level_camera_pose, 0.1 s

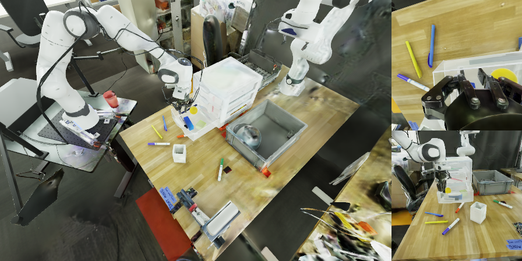R -91 825 755, -9 99 -5, 89 11 44, 32. Camera 924, 0 81 59, 100 0 0
R477706439491599495589511544032

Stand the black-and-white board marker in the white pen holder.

R474705434477596485586527543032
